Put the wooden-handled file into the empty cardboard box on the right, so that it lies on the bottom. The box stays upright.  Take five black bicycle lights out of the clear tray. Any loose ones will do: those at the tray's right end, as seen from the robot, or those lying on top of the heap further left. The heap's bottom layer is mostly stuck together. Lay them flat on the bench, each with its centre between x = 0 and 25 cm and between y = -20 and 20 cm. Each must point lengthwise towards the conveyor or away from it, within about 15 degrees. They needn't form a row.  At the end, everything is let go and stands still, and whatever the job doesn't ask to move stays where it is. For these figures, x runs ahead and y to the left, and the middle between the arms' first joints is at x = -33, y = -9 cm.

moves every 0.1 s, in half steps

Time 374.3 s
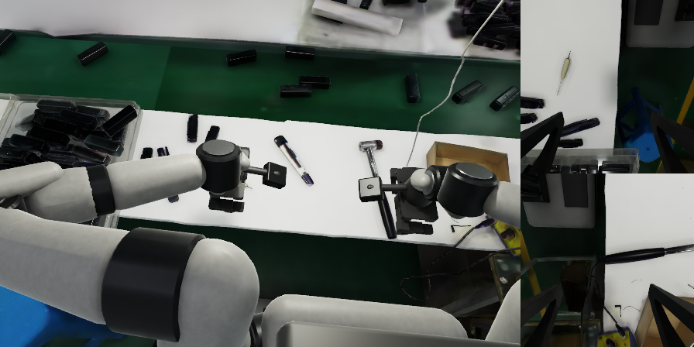C563 R570680318497600497508503600089e623594263 L482679330498600502492502400089e424591281

R481504508500502502460 L480498506
R459510510498504504460 L461498508
R426516525501508506460 L423498515498500502500
R407524531499512508480 L396494528
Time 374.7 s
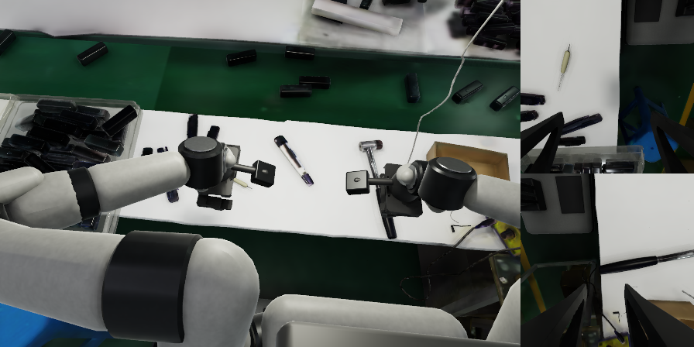C563 R564681322496600499512501599038e621599269 L477679331499600502489502401089e423588277

R383528537499512510500e445578594 L374492530498498504500e493452450
R375528538499512510500e429582593 L372492528e498458456
R371526542501512510500 L370488531498498504500
R369524543503512512500 L374492526496500504500
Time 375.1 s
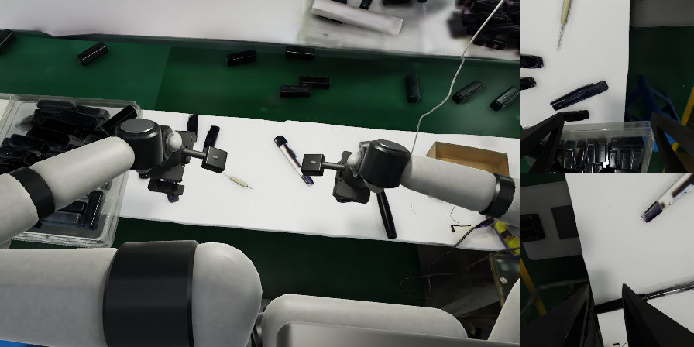C563 R540687333490600502524500597034e606617288 L450676340498600502487502401089e421580268

R371530536501512510500 L374492530
R371528538501512510500 L372494526496500502500
R371524542501514510500 L374496524
R373522540501514510500 L376496524496500504500
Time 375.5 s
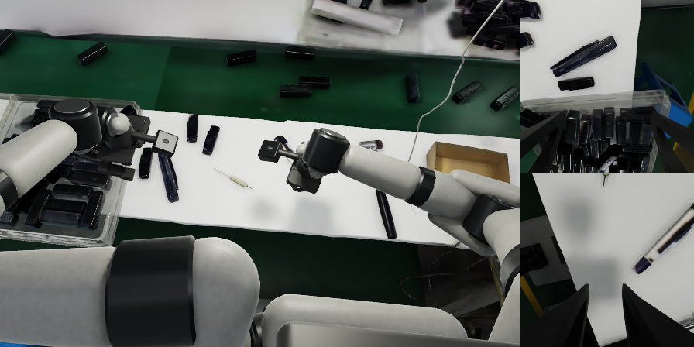C563 R517693343486599506535499594034e586632297 L426674347497600502486502401089e421579267

R373522538503514510500 L389498519
R371522536501514510500 L403500517
R371524535501512510500 L435504512496502500500
R371524536503512510500 L459506508
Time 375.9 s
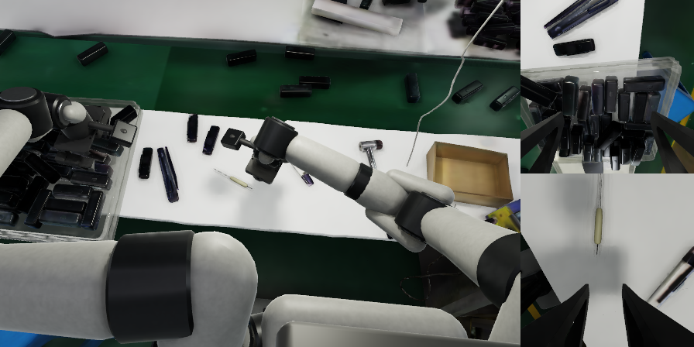C563 R495699353483598510545498589034e563639301 L408672351495600502486501401089e420581269

R390536529503510510500 L484508502
R411550519501508510500 L496508500
R450550505499504506500 L500508496
R478542496 L500506496
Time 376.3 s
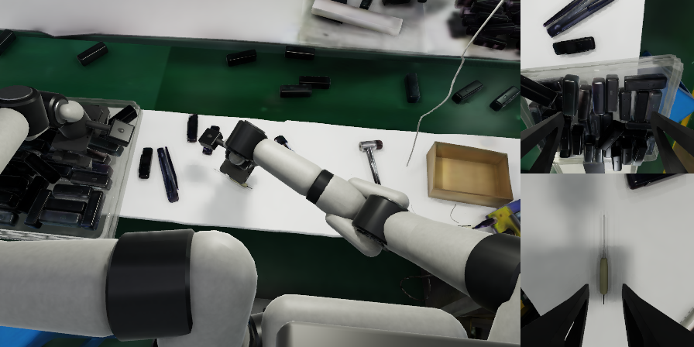C563 R482708357481597512550499587034e548641299 L407672351496600502486501401089e420582270

R488518497 L498506496
R490504497 L500506496
R492498499 L500504498
R492498499e500492504
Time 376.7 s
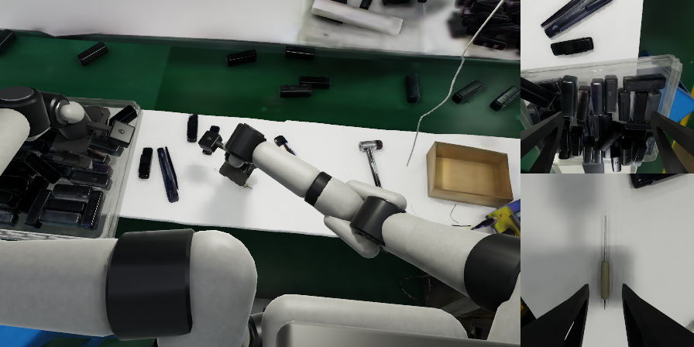C563 R482710356480597512550499587034e547641299 L407673351495600501485500401089e420582270

R494498499
R494498499
R494498499
R496500496
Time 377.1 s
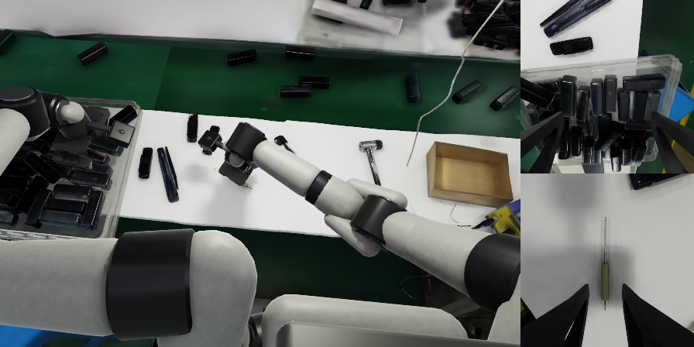C563 R481710357480597512550499587034e547640299 L407673351495600501486500401089e420582270

R496500498
hold
hold
hold
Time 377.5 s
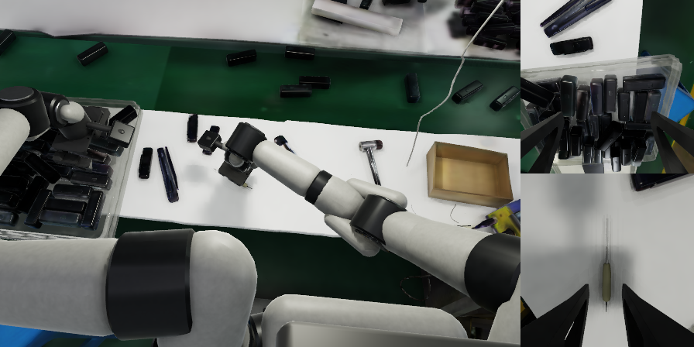C563 R481710356479597512550500587034e547640299 L407673351495600501486500401089e420582270

hold
R504520498
R508540497
R510548495
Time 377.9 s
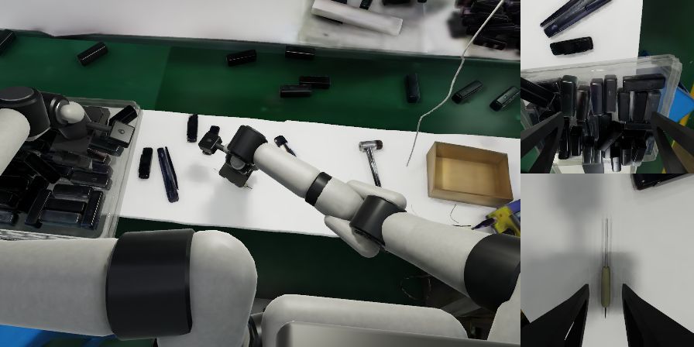C563 R481714356479597512550500587034e547641299 L407673351495600501486500401089e420582270

R508544495
R504532498
R498522498
R498510500
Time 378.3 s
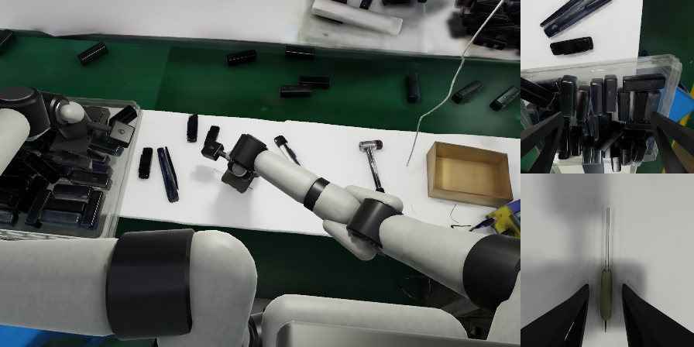C563 R481720356479597512549499587034e546642298 L407673351495600501485500401089e420582270

R502508500
R504506498500502500472
R504506498500502500472
R504506496498502500485
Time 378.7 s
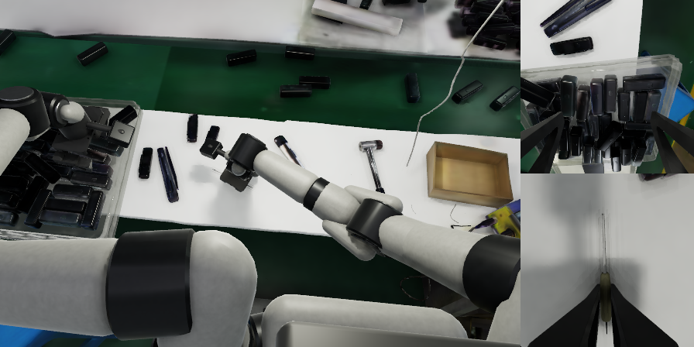C563 R481719357479597514549498587010e546642298 L407673351495600501485500401089e420582270

R507512491
R507508493
R504504496
R506506495
R506506495
R504504496
R506506495
R506506495
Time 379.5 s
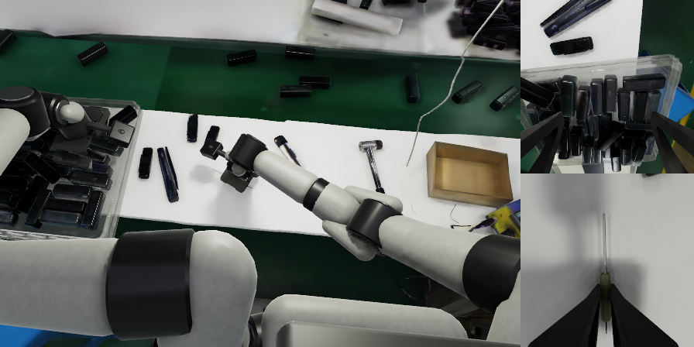C563 R481719356479597513549499587010e546642298 L407673351495600501486500401089e420582270

R506506495
R504504496
R504504498
R504504498
R502504498
R502504498
R502504498
R502504498
R502504498
R502502498
R502504498
R502504498
R506480497
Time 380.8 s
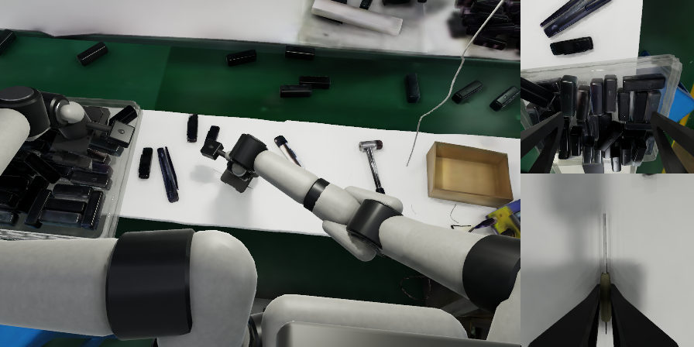C563 R482719356479597512550500587010e547642298 L407673351495600501486500401089e420582270

R510460499
R523422508
R529388513506496501491
R556384517508496503491
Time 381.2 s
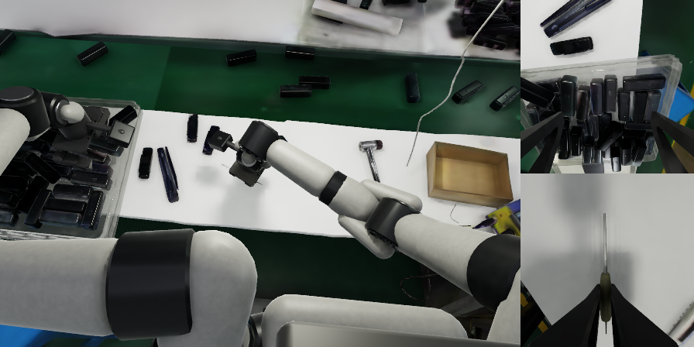C563 R488708355480597510552502586010e554643299 L407673351495600501485500401089e420582270

R582404512506496501491
R615444509504496498491
R626466510504494498491
R632478511504494500491
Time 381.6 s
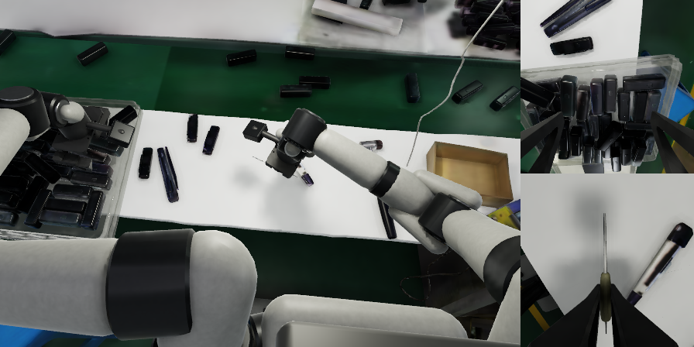C563 R512697354480597510549501587010e578637299 L407673351495600501485500401089e420582270

R626482512504494500491
R626482512504496500491e608434478
R624482510506494501491e602426472
R628478516508494499491
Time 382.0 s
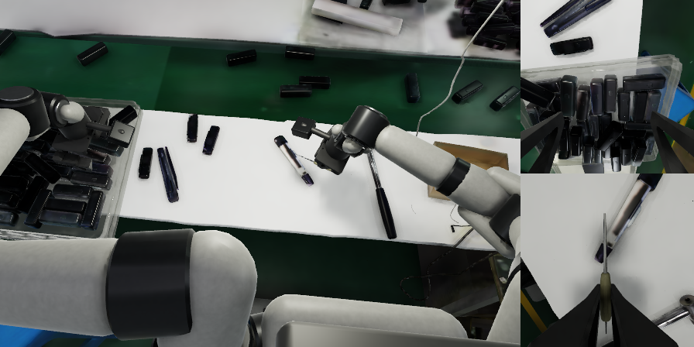C563 R538695356479597511548501588010e599626293 L407673351495600501485500401089e420582270

R625486504504492498491
R621488500502492500491
R619486503504492500491
R621484506504492500491
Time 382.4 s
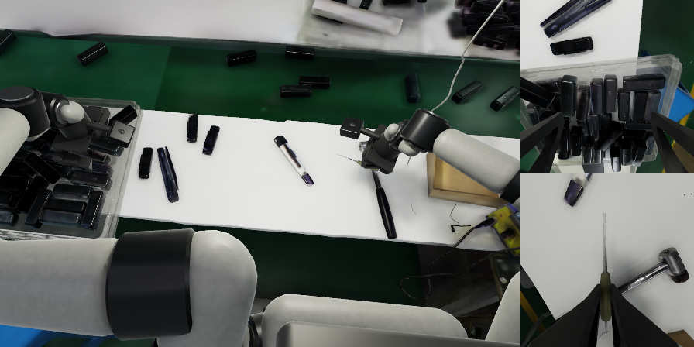C563 R561695356479597510545501589010e612616284 L407673351495600501485500401089e420582270

R619484505504492500491
R623486506504492498491
R625488506502494498491
R624484510504494498491
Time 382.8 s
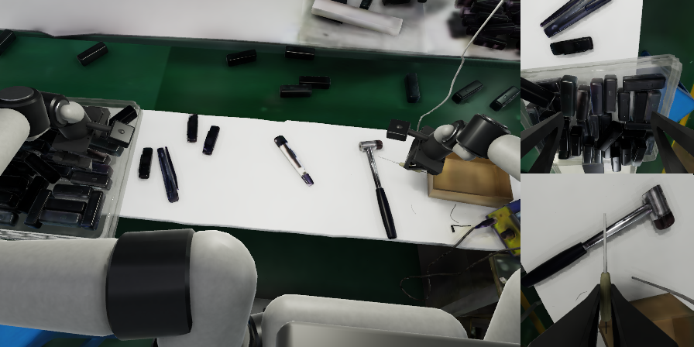C563 R587695354479597508542502591010e620608275 L407673351495600501485500401089e420582270

R620484513504492500491
R619488507502492500491
R619492505502494500491
R605492504502492500491
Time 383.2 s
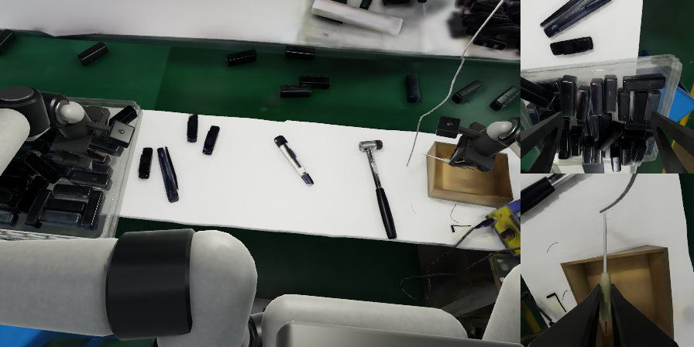C563 R617694355480598509540500592010e623604270 L407673351495600501485500401089e420582270

R595492505502492500491
R561492506502492500491
R535494507502494500491
R501494510502494502491
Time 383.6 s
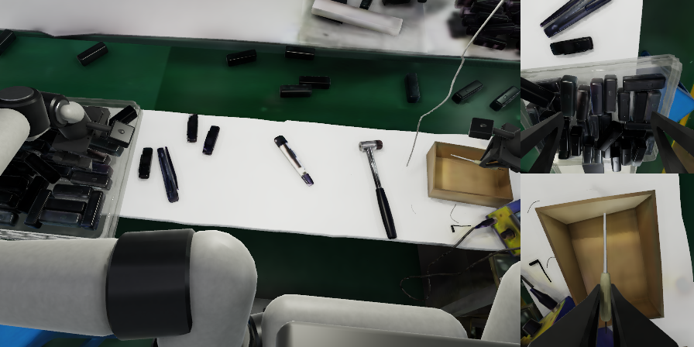C563 R632693354481598508539500592010e623605270 L407673351495600501485500401089e420582270

R487492513502494502491
R483492512502494502491
R483492514502494502491
R485492513502494502491
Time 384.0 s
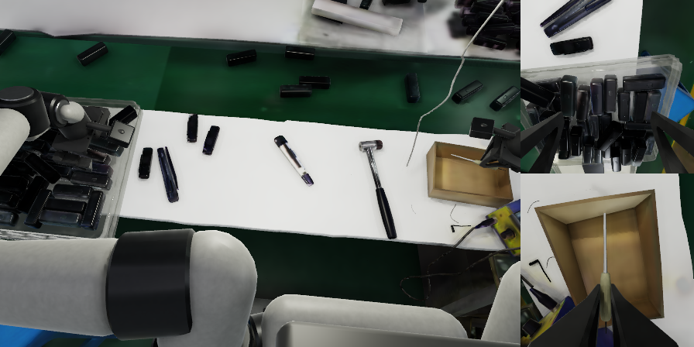C563 R632693354480598508539500592010e623605270 L407673351495600501485500401089e420582270

R485492511502494502491
R489494509
R492496505
R494496505
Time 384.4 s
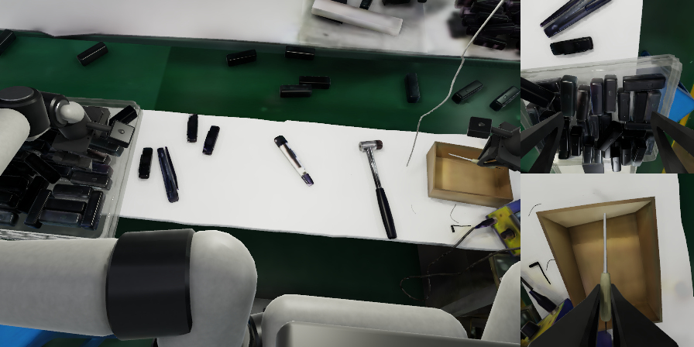C563 R631693355479598508538500593010e623606271 L407673351495600501485500401089e420582270

R496496502
R498496502
hold
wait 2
R517512506500504498491
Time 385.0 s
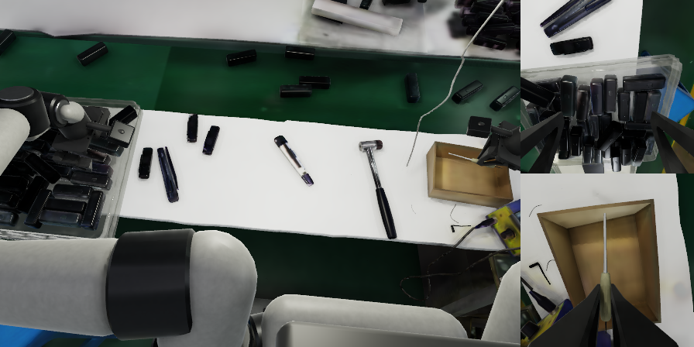C563 R631693356480598508537500593010e623606271 L407673351495600501485500401089e420582270

R533524511500508496491
R537550510498512498491
R530576503496510500491
R508594497496504500491
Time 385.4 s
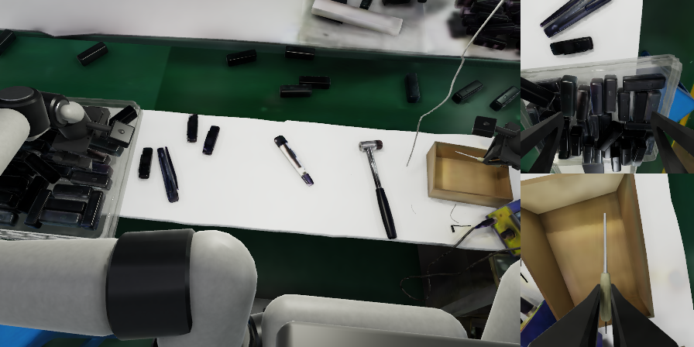C563 R639701359483598510543498590010e620613276 L407673351495600501485500401089e420582270

R493596493
R490574497
R496554498
R498538498
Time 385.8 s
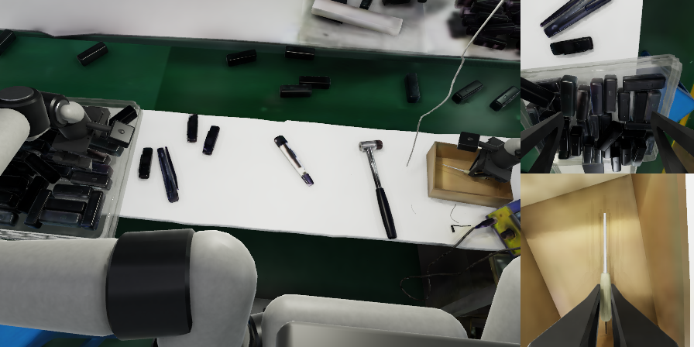C563 R637715358482598508542500591010e616622280 L407673351495600501485500401089e420582270

R500530500
R500520498
R500512496
R502508496
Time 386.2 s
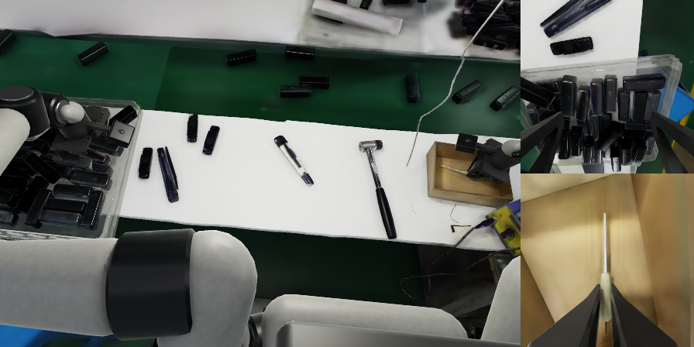C563 R637716359482598509542500591010e614623281 L407673351495600501485500401089e420582270

R502506498
R502504498
R504504498
R504504496
R502504496
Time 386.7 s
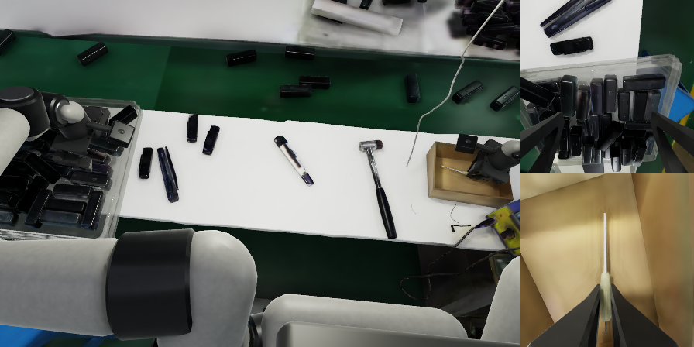C563 R637717359482598509543499590010e614624281 L407673351495600501485500401089e420582270

hold
hold
hold
R500500500500500500514
R500500500500500500513
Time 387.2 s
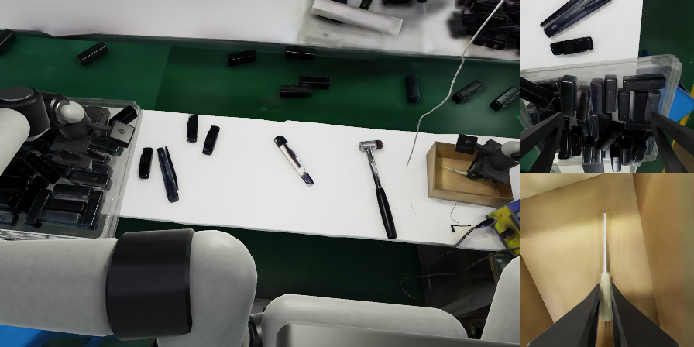C563 R637717358482598509543499590011e614624281 L407673351495600501485500401089e420582270

R500500500500500500511
hold
hold
hold
R500484500
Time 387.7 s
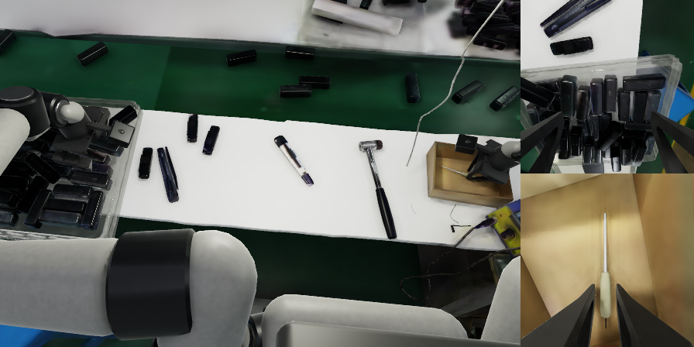C563 R637717358482598509543499591021e615623281 L407673351495600501485500401089e420582270

R500466500
R504442500
R506418503
R502394498
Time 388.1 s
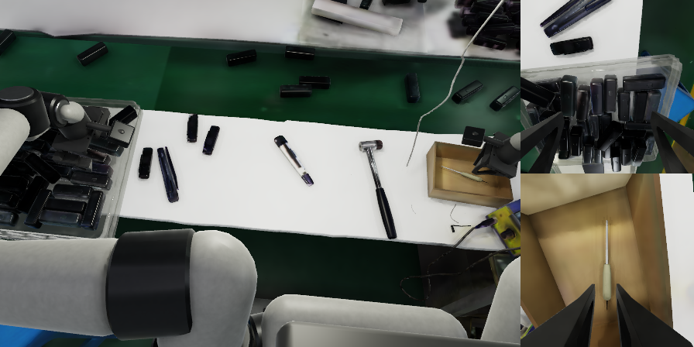C563 R636706358481598509542499591021e619615276 L407673351495600501485500401089e420582270

R497382488
R485398471500502500524
R478416460500502498524
R480450462500500498513
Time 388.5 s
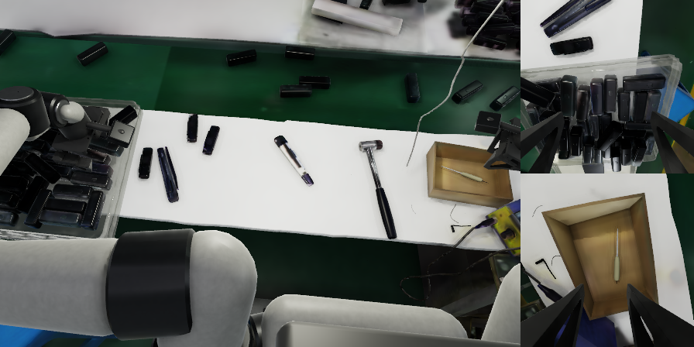C563 R632687353482598510542499591044e624601268 L407673351495600501485500401089e420582270

R487470471
R497486486
R497496492
hold
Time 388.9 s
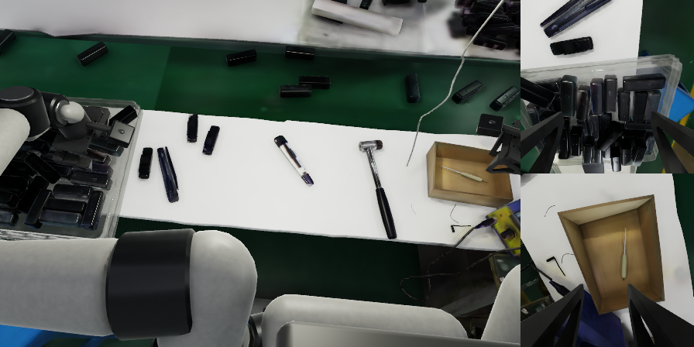C563 R631685350482598510542499591044e625597264 L407673351495600501485500401089e420583271

hold
hold
L493510513500504502460
L489518527500506504460
L482536546500512504473
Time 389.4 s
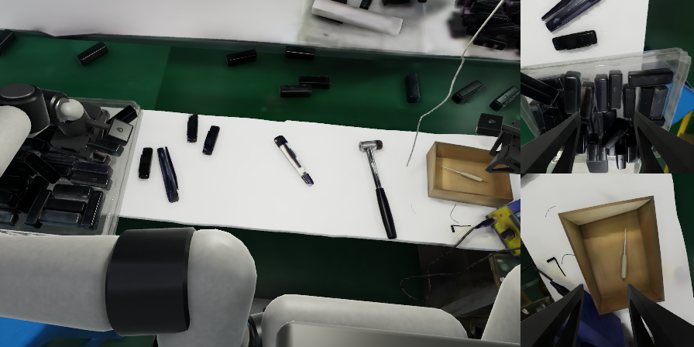C563 R630684350482598510542499591044e625597264 L404675355493600502482501402050e421586274

L481548558501516506493
L476562569499516506500
L479570576499520506500
L488572559500516504500
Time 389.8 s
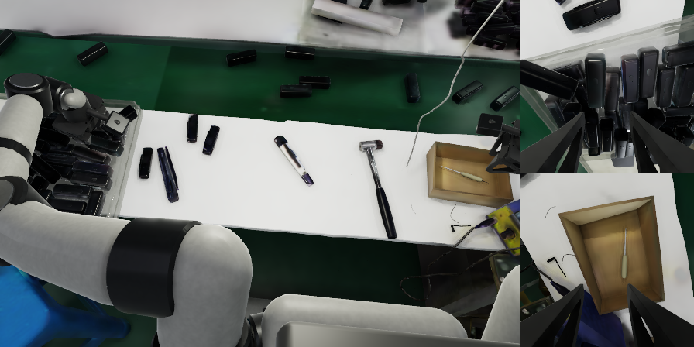C563 R630684350482598510542499591044e625597264 L396684370487599505471501404046e425601288

L502576538498512502500
L508560521500506500500
L511546511
L507522507
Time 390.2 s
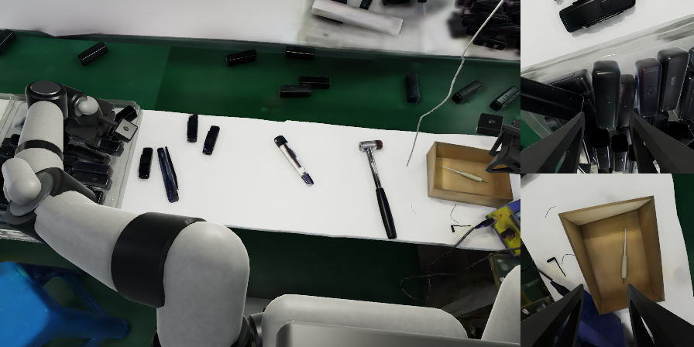C563 R630684350482598510542499591044e625597264 L397695374486599504467499405046e430610295

L500506504
L502500504
hold
hold
L500510502
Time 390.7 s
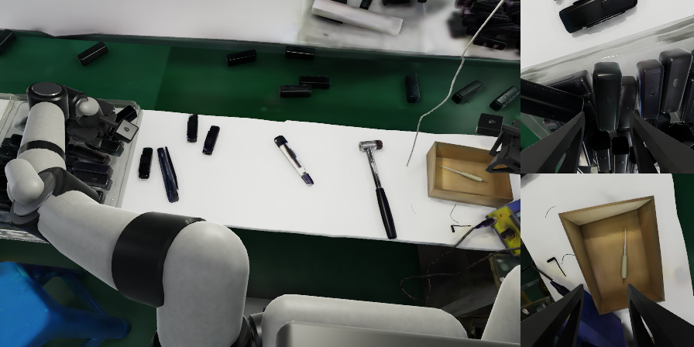C563 R630684350482598510542499591044e625597264 L397695374486599505467500405046e430611296

L500524500500498500500
L502536498
L506540497
L508538499
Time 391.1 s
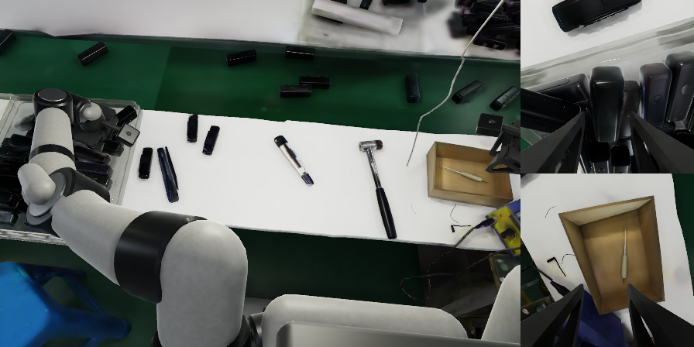C563 R630684350482598510542499591044e625597264 L396701374486599504468500405046e433615297

L506534499
L504522500
L506512497
L504504500500500498472
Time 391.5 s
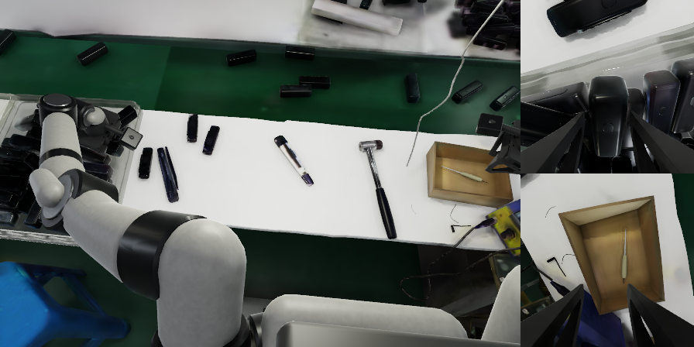C563 R630684350482598510542499591044e625597264 L396704374486599504468500405046e434618299

L500498502502498500472
L500500500500498500484
L500500500500500500487
L498500498500500500487
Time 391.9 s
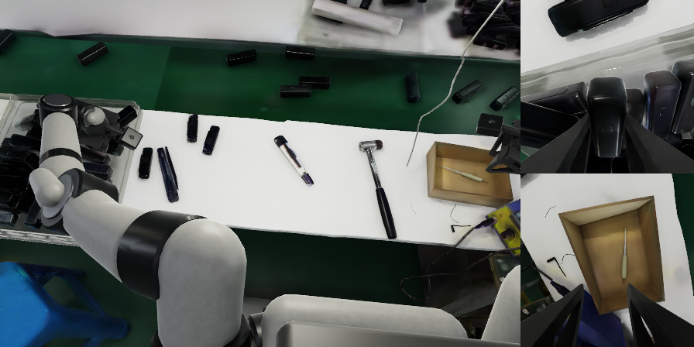C563 R630684350482598510542499591044e625597264 L396704374486599505469500405031e434618299

L502500500500500500487
L498488500
L496476502
L492460503
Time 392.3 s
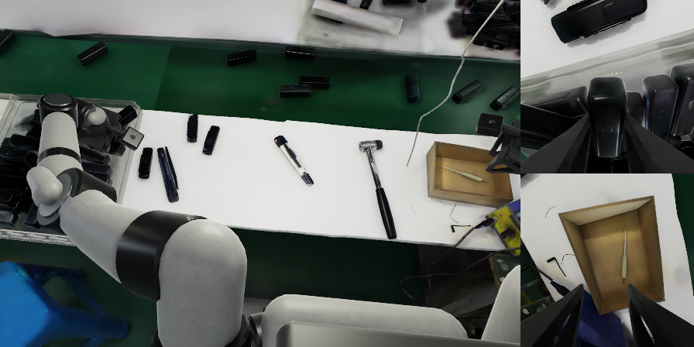C563 R630684350482598510542499591044e625597264 L398703374488599504468500405031e433616298

L488442505
L488444505
L486454503
L490476499
